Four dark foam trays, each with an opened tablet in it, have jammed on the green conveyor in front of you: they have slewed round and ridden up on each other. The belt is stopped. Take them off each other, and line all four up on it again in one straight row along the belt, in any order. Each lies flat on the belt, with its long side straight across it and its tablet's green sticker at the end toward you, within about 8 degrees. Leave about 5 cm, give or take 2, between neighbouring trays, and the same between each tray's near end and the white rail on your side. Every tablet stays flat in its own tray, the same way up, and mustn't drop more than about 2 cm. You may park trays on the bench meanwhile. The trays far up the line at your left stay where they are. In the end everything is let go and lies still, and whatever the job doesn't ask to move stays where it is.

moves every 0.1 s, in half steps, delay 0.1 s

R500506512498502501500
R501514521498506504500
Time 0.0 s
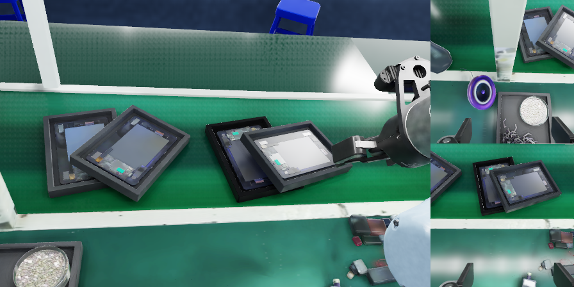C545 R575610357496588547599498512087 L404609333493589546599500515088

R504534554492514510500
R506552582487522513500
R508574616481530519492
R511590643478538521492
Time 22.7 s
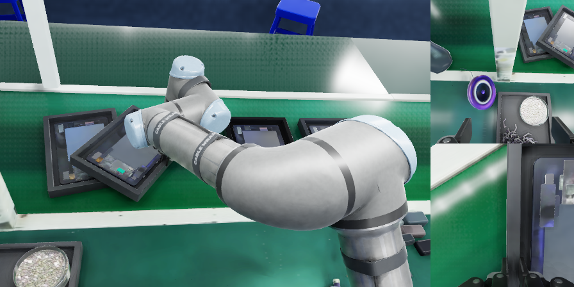C545 R491705430488599494410491542015 L404609333493589546599500515088

R612404570512446492490
R635412584513434491490
R651422590513428491490
R649470590511428491490
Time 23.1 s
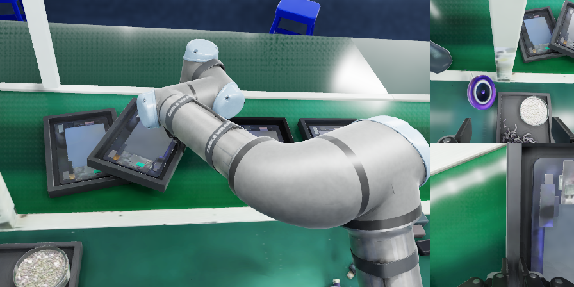C545 R503696437492600496403493522015 L404609333493589546599500515088

R643516584509432492490
R609562565506448494490
R577592545504462495490
R547590529503478498490
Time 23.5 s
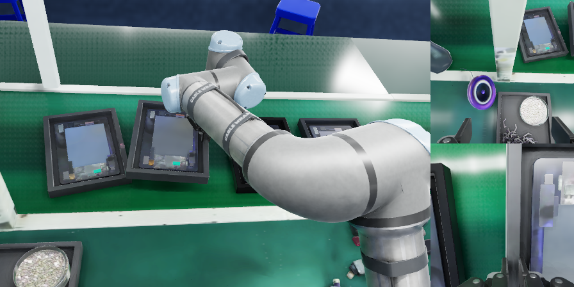C545 R519696447496600498400496495015 L404609333493589546599500515088

R525582517502488499490
R514562507502494499490
R508542505
R504524502
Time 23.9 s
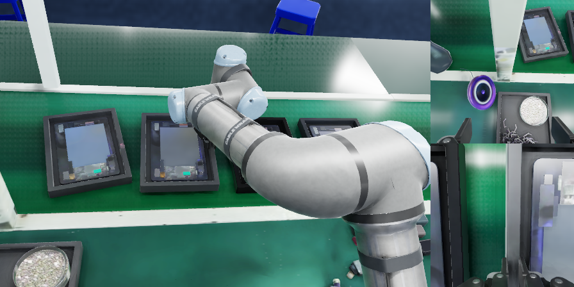C545 R523706449497600499401496488015 L404609333493589546599500515088

R502512503
R501504502
hold
hold
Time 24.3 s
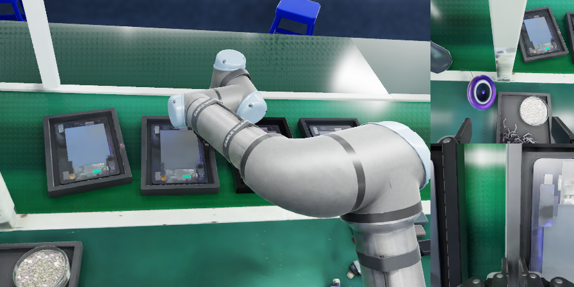C545 R523709450497600499401497487015 L404609333493589546599500515088

hold
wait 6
R501498502500500500529
R501496502500500500529
R501484502500500500529
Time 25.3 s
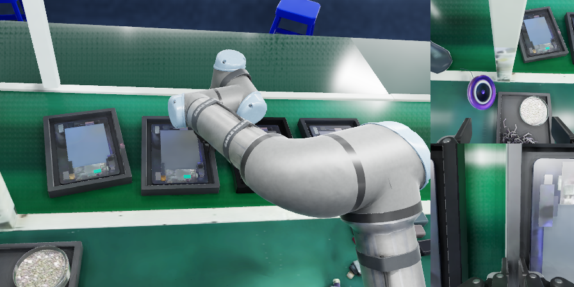C545 R524709450497600499401497487015 L404609333493589546599500515088

R500472500499500498529
R473452499500498496520
R448434498501496494505
R400432496501492494500
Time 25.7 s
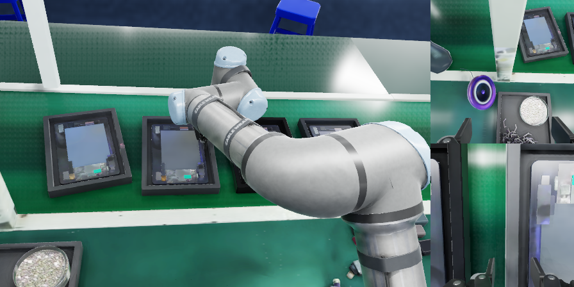C545 R523706450498600499401497487043 L404609333493589546599500515088

R363434494501488494500
R331444493501486497500
R313454490501484497500
R303468489499484498500
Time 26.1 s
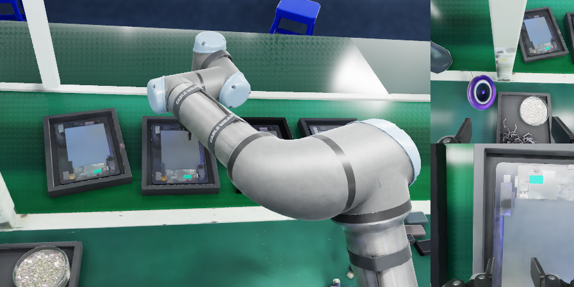C545 R509697450499600500401499483044 L404609333493589546599500515088

R297474488499484498500
R297478488500484500500
R294480488500484500500
R302482488500484500500
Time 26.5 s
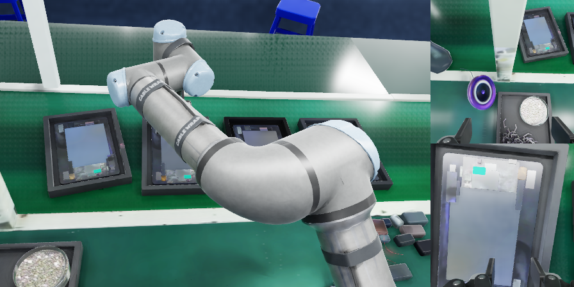C545 R485693449500600500403500476044 L404609333493589546599500515088

R306484487500484500500
R335488488499486498500
R360490490499488498500
R399496491499492498500
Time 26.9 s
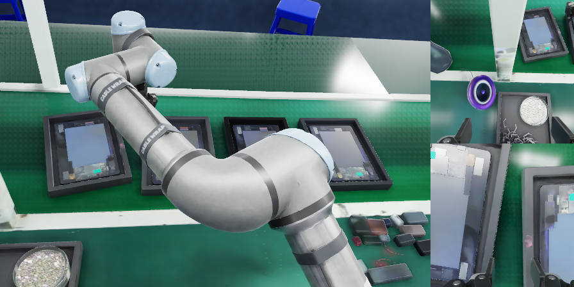C545 R463690448500600500405500470044 L404609333493589546599500515088

R431500492
R458504494
R475506495
R486506497
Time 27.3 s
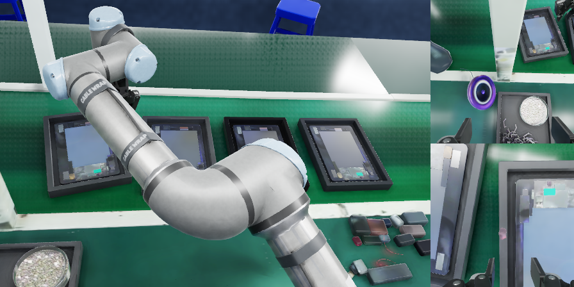C545 R453689448500600500405500468044 L404609333493589546599500515088

R493508497
R496508498
R496508498
R499506498
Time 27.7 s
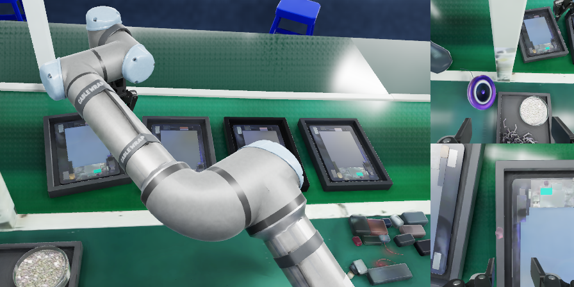C545 R452689447500600500405500467044 L404609333493589546599500515088

R499504498
hold
hold
hold
hold
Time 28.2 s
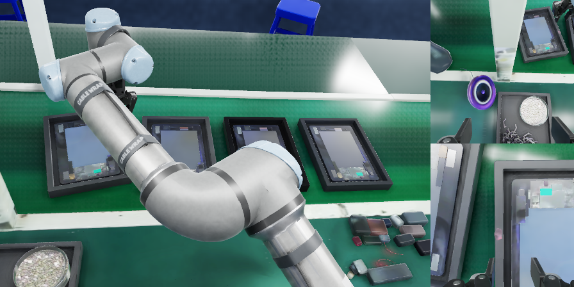C545 R452690447501600500405500467044 L404609333493589546599500515088

hold
R500496500
R500496500
R500494500
R501494502
R501496502
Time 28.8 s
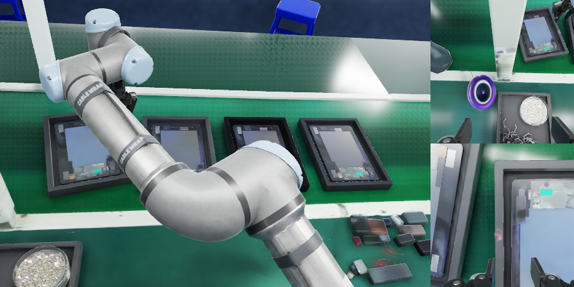C545 R452690447501600500405500467044 L404609333493589546599500515088

hold
R503508505
R508518509
R516550518
R524582525
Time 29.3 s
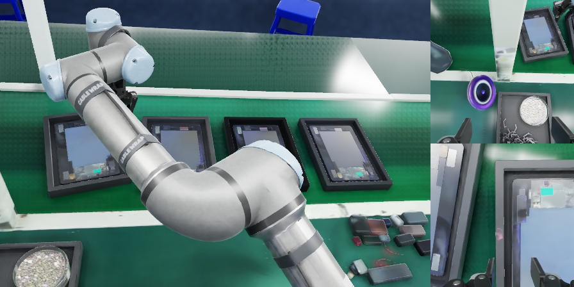C545 R452690447500600500405500467044 L404609333493589546599500515088

R522606524
R520618520
R515608512
R509596506
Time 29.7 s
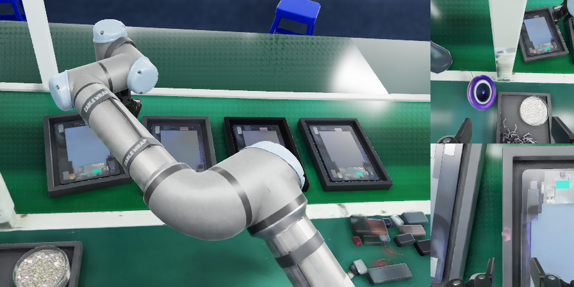C545 R454699450500600500405500467044 L404609333493589546599500515088

R507574503
R504554500
R502538499
R502526499
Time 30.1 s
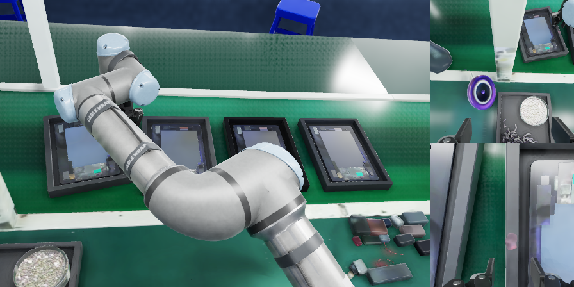C545 R455708451500600500405500467044 L404609333493589546599500515088

R502518499497500499460
R502514499497500499460
R502512499497500499460
R502508499
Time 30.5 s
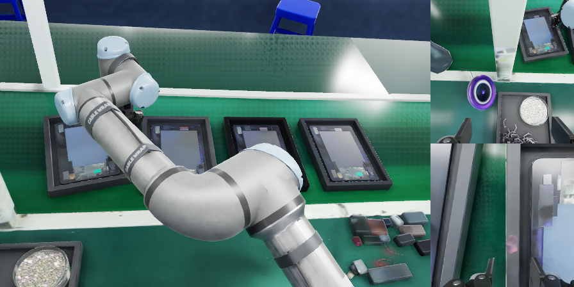C545 R455709451500600500405500467037 L404609333493589546599500515088

R502506499500500500470
R502504499500500500485
R502504499500500500485
R502502499500500500485
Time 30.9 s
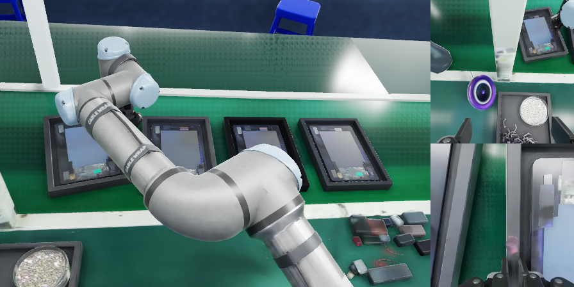C545 R455710451500600499405500467015 L404609333493589546599500515088

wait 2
R502492499
R502482499499500503490
R506464480499512506490
R510448460498524508490
R514460444500534507490
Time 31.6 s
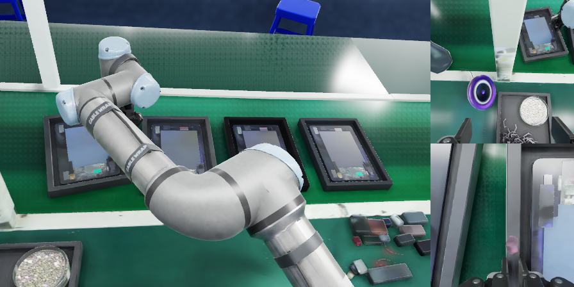C545 R456710450499600499405499468015 L404609333493589546599500515088

R514472434502542506490
R510496446502534503490
R506516458501524502490
R503516475501514502490
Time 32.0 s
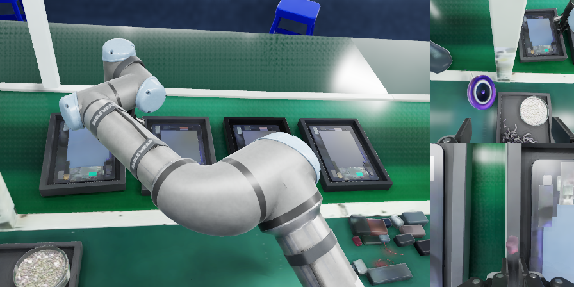C545 R458707444497600499402497483015 L404609333493589546599500515088

R500514488501506502490
R497504495
hold
R496496498
